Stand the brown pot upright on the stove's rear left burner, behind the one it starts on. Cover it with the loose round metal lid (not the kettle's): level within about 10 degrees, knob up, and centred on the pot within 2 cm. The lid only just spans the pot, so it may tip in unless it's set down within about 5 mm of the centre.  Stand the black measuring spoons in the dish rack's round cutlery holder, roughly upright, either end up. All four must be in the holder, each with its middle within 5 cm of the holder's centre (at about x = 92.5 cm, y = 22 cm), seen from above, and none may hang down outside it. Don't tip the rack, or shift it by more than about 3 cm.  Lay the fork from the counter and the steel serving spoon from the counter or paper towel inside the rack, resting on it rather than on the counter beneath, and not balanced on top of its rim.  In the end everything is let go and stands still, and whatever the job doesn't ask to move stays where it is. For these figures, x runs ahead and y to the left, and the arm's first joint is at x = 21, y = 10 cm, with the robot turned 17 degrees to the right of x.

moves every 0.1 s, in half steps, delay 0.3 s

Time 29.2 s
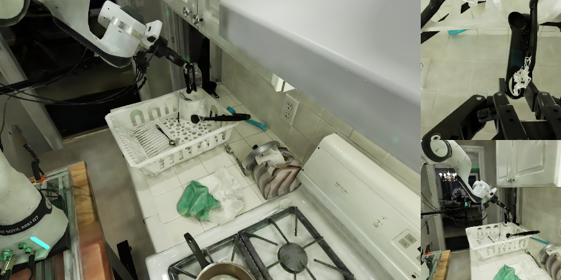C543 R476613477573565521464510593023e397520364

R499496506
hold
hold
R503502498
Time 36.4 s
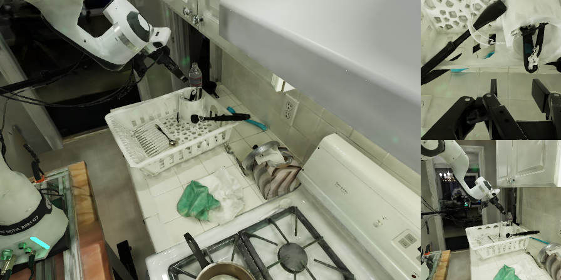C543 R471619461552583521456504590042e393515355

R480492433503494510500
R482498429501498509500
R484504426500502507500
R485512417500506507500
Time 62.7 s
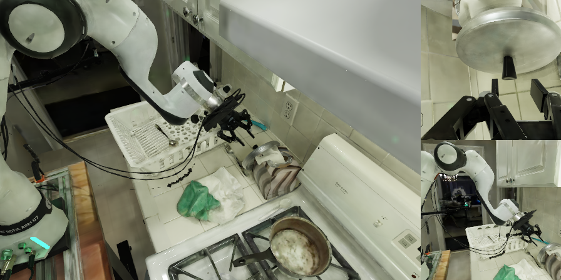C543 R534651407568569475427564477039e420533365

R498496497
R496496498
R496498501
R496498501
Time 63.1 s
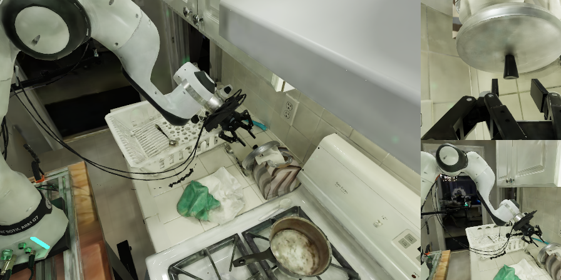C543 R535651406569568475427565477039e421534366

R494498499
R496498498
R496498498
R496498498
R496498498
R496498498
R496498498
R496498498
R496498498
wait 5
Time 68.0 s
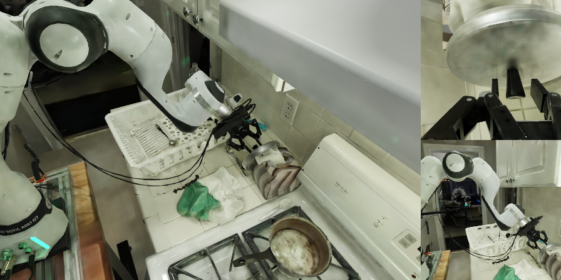C543 R542658402567568470426564480039e427541368

R496500498
hold
R499500498501500502460
R500500500500500500460
R500500500500500500464
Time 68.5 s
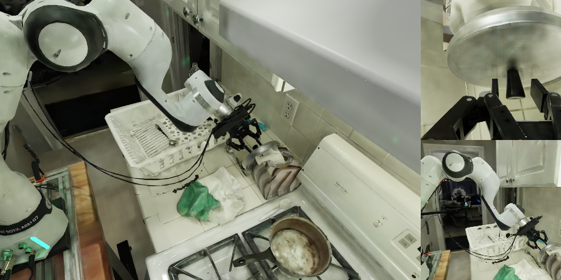C543 R542658402567569470426564480039e426541368

R500502500500500500473
R500502500500500500478
R500502500500500500478
R500502500500500500478
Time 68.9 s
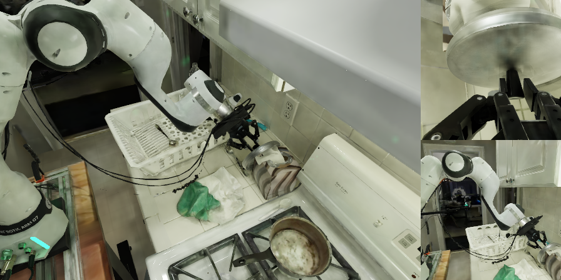C543 R542658402566569470425564480022e426540368

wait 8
R493488507
R485476513
R466458517
R450438516
R431430503
R418430487
R408436474
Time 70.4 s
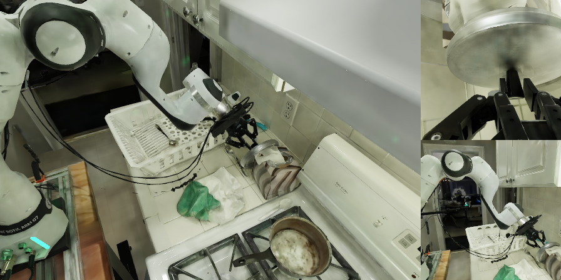C543 R539656404566569471425563480022e424538367

R425450474
R427452466505506497490
R426454462508510494490
R422452455511512492490
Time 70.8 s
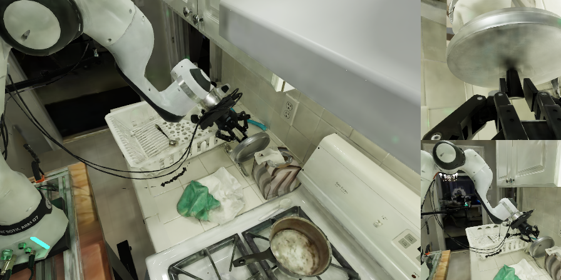C543 R528648403565570471425562479022e417530364

R437456463509510491490
R441456451515516487490
R444460442523524484490
R456468448520522483490
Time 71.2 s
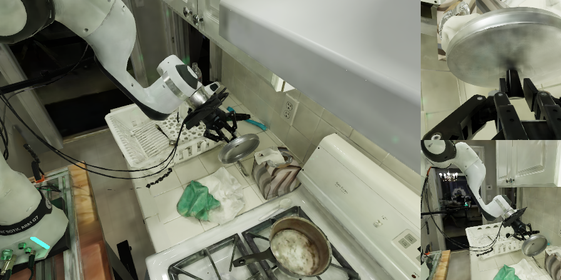C543 R517645398564571470424563485022e410523359

R458470437524528483490
R460470430529532482490
R463472421535538480490
R465470417537538479490
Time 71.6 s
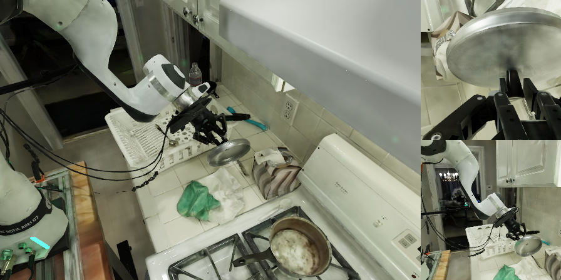C543 R509642390564570469426567500022e403518353

R474472415538540478490
R481474418539538479490
R496476422539538479490
R508480425542538480490
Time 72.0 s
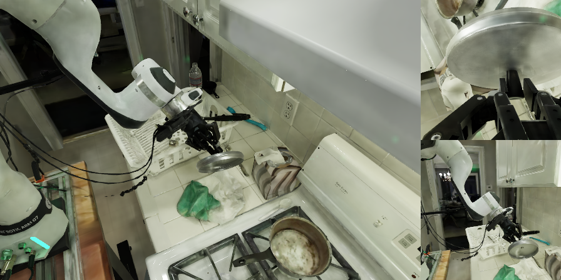C543 R504641378564570467435571525022e398515347

R527482427542538480490
R541486429542538480490
R557488432541536481490
R571490438539534482490
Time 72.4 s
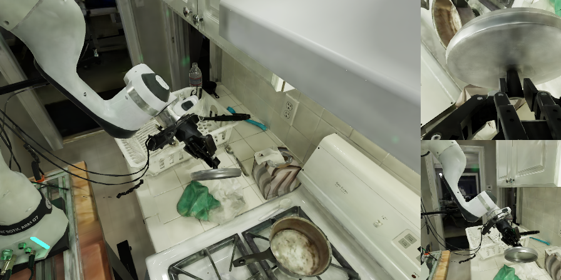C543 R503639365563570466449570550022e395513342

R566490458531524485490
R577494460528524485490
R584500460530526484490
R579504466525522487490
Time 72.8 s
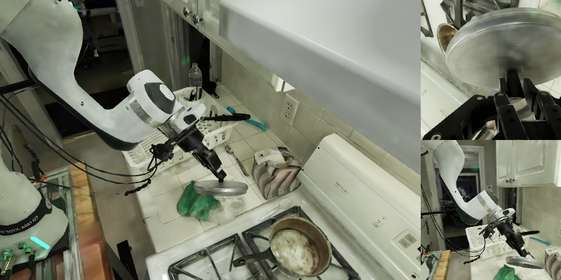C543 R508638354562571466466563570022e396513339

R586506459527524486490
R591506455528526485490
R583504461525522487490
R588504458527522486490
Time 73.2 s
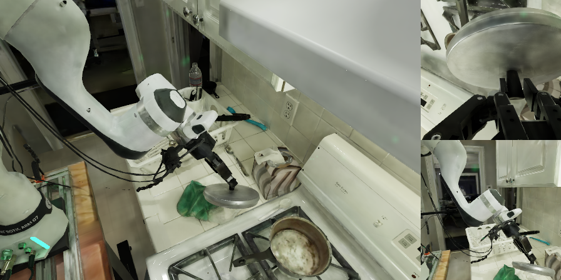C543 R516637347561572466480555581022e400514339

R591504452528526485490
R582504459525522487490
R586506456527524486490
R590506454530526486490
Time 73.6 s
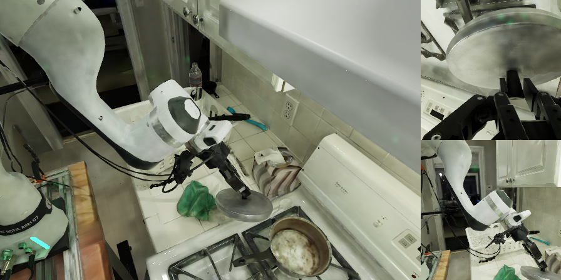C543 R525637340561572467495545589022e405516339

R581506462525524487490
R586506456525524487490
R591506452528528485490
R583504461525522487490
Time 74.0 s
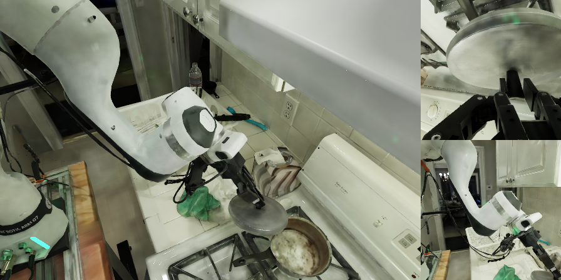C543 R534637332561573467510534594022e411519339

R588506455527524486490
R589506452528526485490
R583504458525522487490
R579516466521518488490
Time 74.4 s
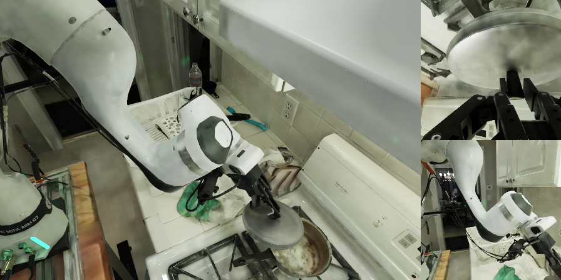C543 R542638325560573467525522594022e417523338

R573524475517514490490
R567530484515512490490
R562528488513510491490
R554522493511506492490
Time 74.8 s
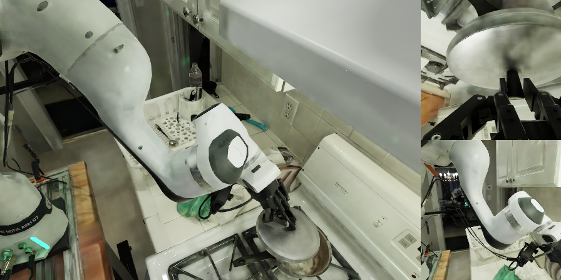C543 R550639319559574468537511592022e423527337

R547520496509502491490
R540518501507500493490
R537518503505500494490
R534516503504498495490
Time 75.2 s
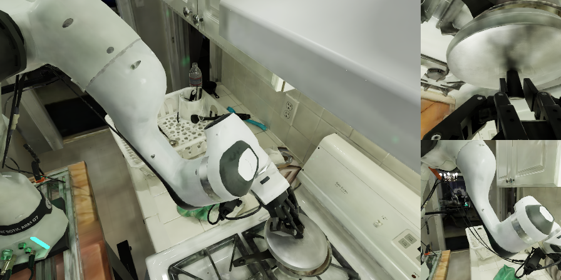C543 R554643317559574468542506591022e428531337

R533516501504498495490
R533514501503498493490
R530510501503498493490
R527504500501496494490
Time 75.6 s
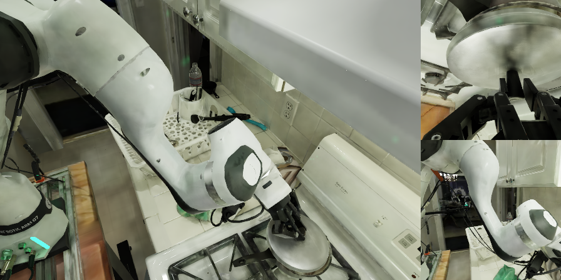C543 R556646317559575469543504590022e430533338

R524500500499496496490
R524496500499496496490
R524496500499496496490
R523496501499496496490
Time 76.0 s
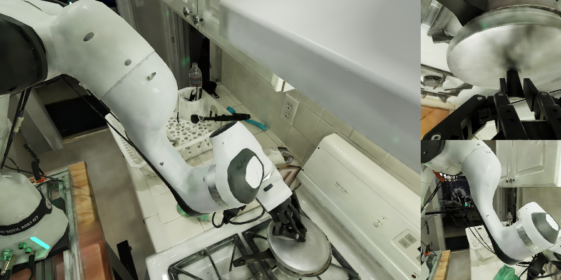C543 R557648317559575469544503590022e432535338

R520498501
R514500500
R507502500
hold
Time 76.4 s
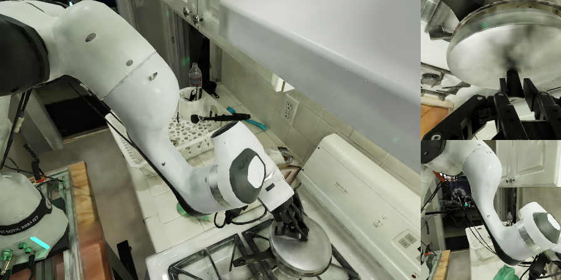C543 R559647317560574469542503590022e432535338

hold
R498498501
R497496502
R497498502
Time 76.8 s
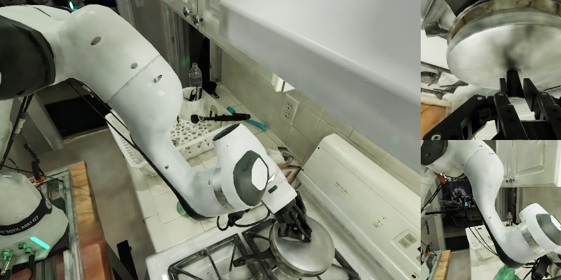C543 R560648317561573470542503591022e433536338

hold
hold
R496498498
R496498498
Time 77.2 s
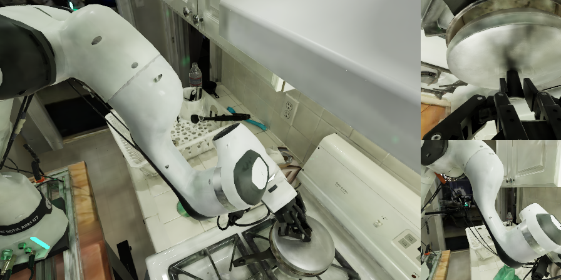C543 R560648317561573470542503591022e433536338

R496498498
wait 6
R496502501
R496504501
R496506501
R498508501
R498510501
R501510502
R501510502
R504508502
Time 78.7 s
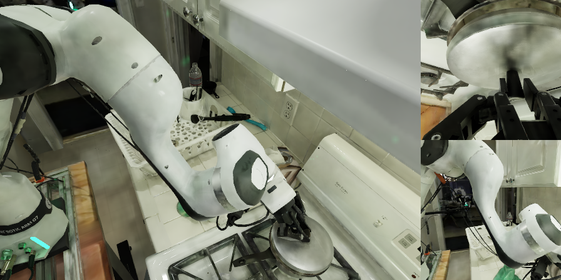C543 R559648317561574470542503591022e433536338

R504508502
R504508502
R504508502
R504508502
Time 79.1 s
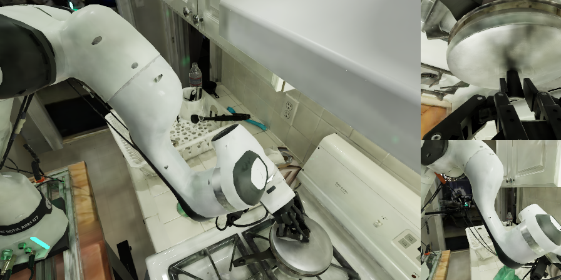C543 R559648317561574470542503591022e433537339

R504508502
R506504501
R506502501
R506502501
R506502501
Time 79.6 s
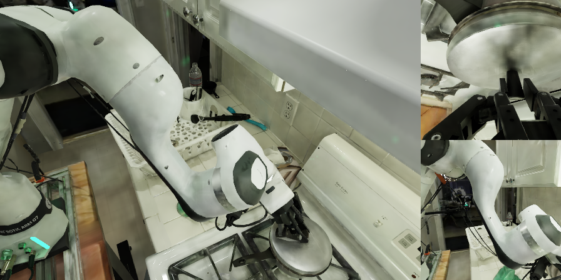C543 R559649317560574469542503591022e434537339

R506502501
hold
hold
hold
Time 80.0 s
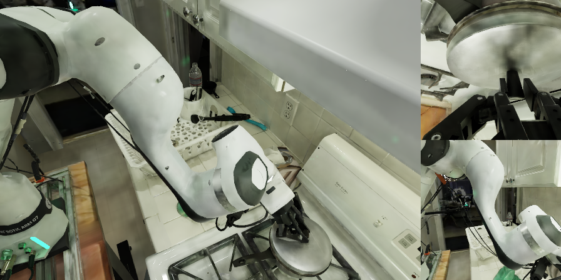C543 R559649317561574470542503591022e434537339

R500496500
R500496500
R499496498
hold
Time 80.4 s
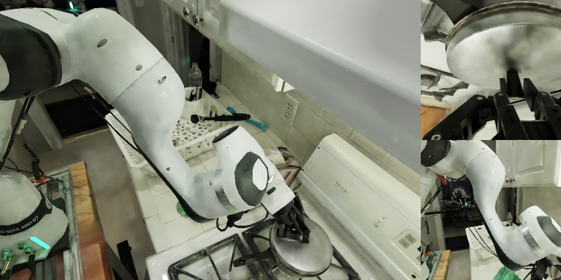C543 R560650317561573470542503591022e434538339

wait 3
R499498498500500500514
R499498498500500500514
R500498500500500500514
R498498501500500500507
R496500501
R496502501
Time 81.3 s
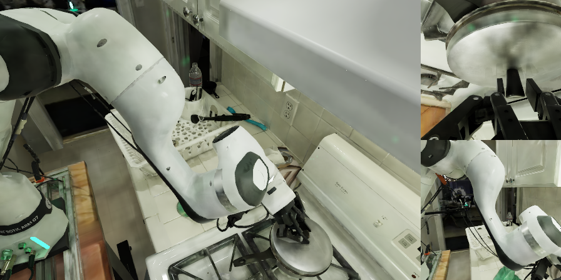C543 R560649317561573470542503591036e434538339

R496502501
R496502501
R496502501
R496502501
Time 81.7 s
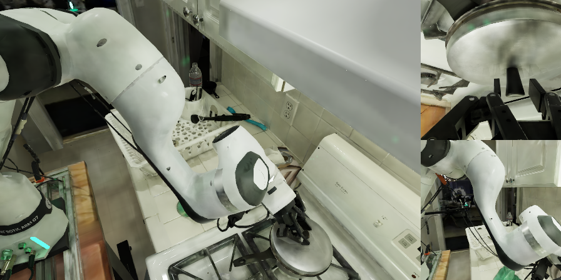C543 R560649317561573470542503591035e433536339

R496502501
R496500501
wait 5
R479460512
R460420523
R446422545507504503500
R433436562512508506500
R426464572514512512500
R425488578515512514500
R428502578516512516500
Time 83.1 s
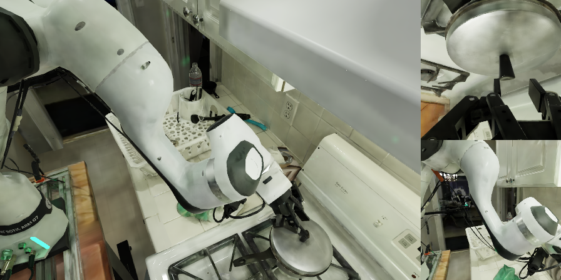C543 R556639323562574473542498591035e427531339

R431506576516512516500
R451504549509510513500
R451502549511510512500
R452502554513512511500
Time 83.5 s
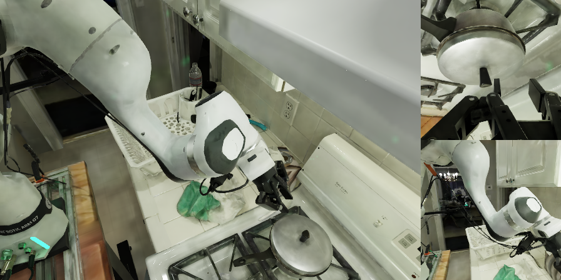C543 R546638336557579478548491587035e420524339

R446502565515512514500
R457500550510510510500
R455500554511510512500
R451500559511510512500
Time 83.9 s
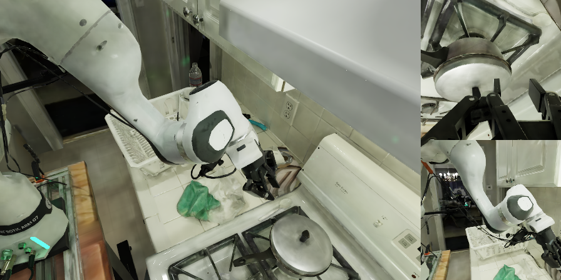C543 R540639345553583482553485584035e416522339

R445502568515512514500
R457500553511510512500
R455500554511510512500
R453500558514510512500
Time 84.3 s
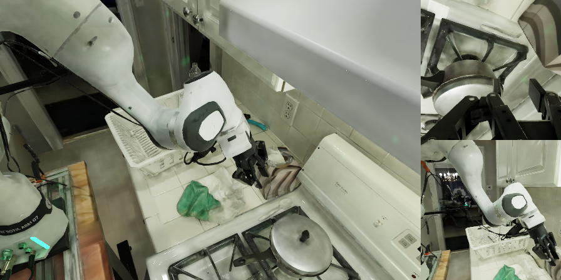C543 R534639355549586486557481580035e412520340

R448502569516512513500
R457502553511508512500
R456500556511508512500
R454500560514510512500
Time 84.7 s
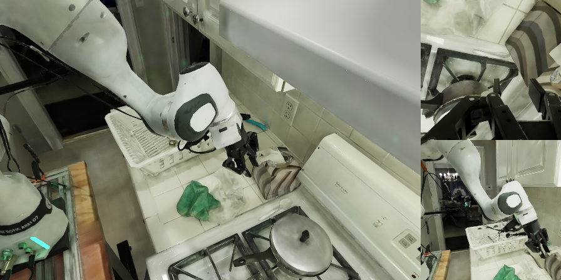C543 R528639365545589491562476575035e409518341

R448500571516512513500
R458500554511510512500
R457506557514512512500
R459512563516514513500
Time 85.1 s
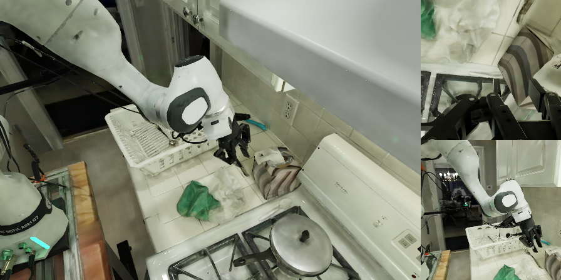C543 R522639375541591497565473571035e407517342

R456516576520516515500
R467514560516512513500
R478530559518514512500
R491546560522516514500
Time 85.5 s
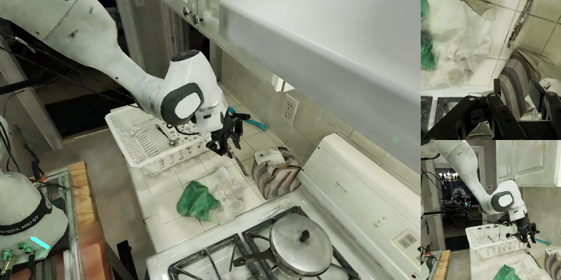C543 R516640384537593503570470565035e405517343

R500562569525518514500
R517580569526516513500
R536592561526514513500
R551596552525512511500
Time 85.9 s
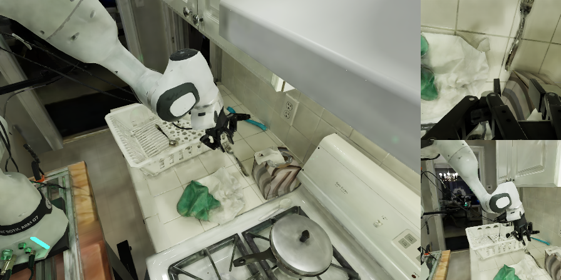C543 R511643392532594509576468557035e407518345

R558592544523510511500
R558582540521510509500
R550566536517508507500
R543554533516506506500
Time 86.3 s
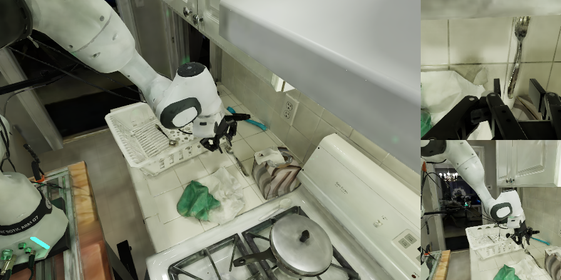C543 R513655399528594517581467548035e416523347

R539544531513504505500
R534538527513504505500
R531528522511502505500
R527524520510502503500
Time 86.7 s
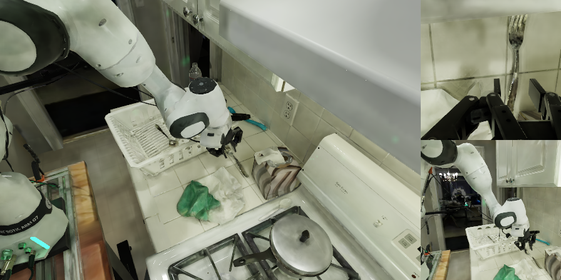C543 R517663402526594522584467543035e424529348

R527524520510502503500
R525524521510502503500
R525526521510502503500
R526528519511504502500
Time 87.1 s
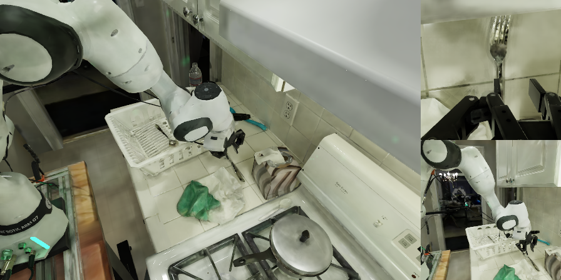C543 R519666403525594524585467541035e427532347

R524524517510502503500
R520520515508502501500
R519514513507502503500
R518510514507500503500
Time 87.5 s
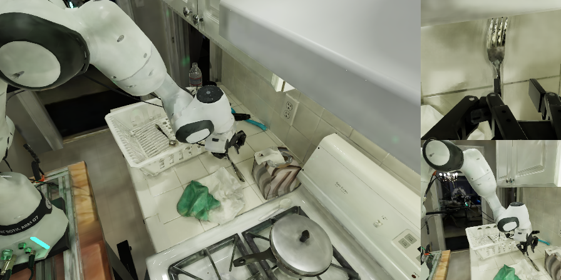C543 R520668405525593525585466539035e429534347

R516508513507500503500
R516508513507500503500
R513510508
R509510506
